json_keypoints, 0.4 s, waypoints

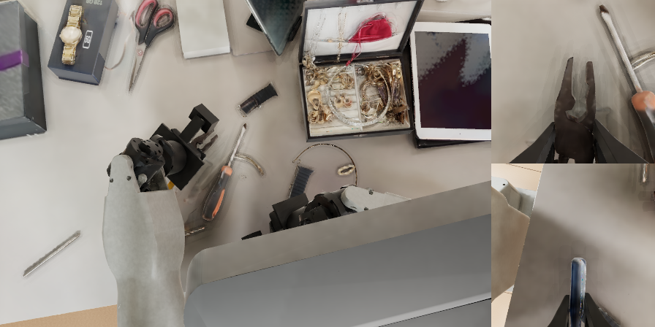R 200 -8 59, -5 41 -91, 99 16 2, 12. L 393 109 38, 22 -35 -91, -84 -54 1, 31. Camera 161 60 992, 19 -5 -98, -23 -97 0
{"right": {"points": [205.4, -56.3, 168.2, 184.0, -10.1, 58.3, 215.4, -5.1, 58.9]}, "left": {"points": [366.4, 152.0, 147.2, 371.2, 95.9, 38.2, 413.8, 123.0, 37.9]}}

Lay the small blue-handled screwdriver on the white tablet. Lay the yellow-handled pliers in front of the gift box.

{"right": {"points": [205.1, -56.2, 168.4, 187.9, -8.8, 59.1, 207.6, -5.5, 59.2]}, "left": {"points": [368.5, 152.9, 165.3, 386.8, 104.0, 56.8, 403.7, 114.7, 56.7]}}
